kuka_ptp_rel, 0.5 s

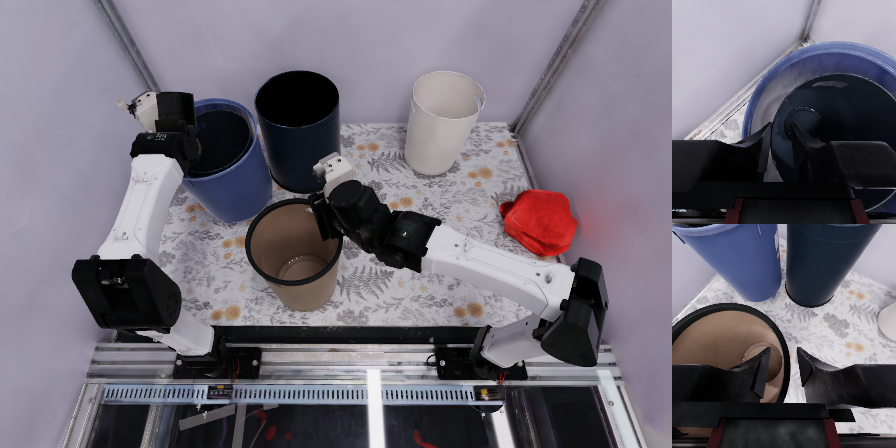R joints 60 86 75 -19 22 13, 268 46 246, 73 50 -46, 56 -83 -1, 43. L joints 2 91 90 -44 -32 -33, 410 390 258, 59 55 -59, 71 -70 6, 28. Camera -123 13 858, 51 2 -86, 1 -100 -2

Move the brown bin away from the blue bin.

R: PTP_REL {A1 0.08, A2 -0.03, A3 0.10, A4 -0.16, A5 0.07, A6 0.05}
R: GRIP(42.3)
L: PTP_REL {A1 -0.04, A2 0.05, A3 0.10, A4 -0.03, A5 -0.02, A6 -0.02}
L: GRIP(27.6)
